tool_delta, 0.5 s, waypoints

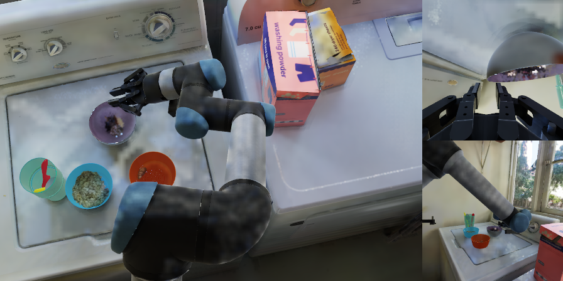R -246 1177 566, -88 47 1, -7 -9 -99, 23. Camera 1274, 0 94 35, 100 0 0

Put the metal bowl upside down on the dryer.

R516499509499500501477
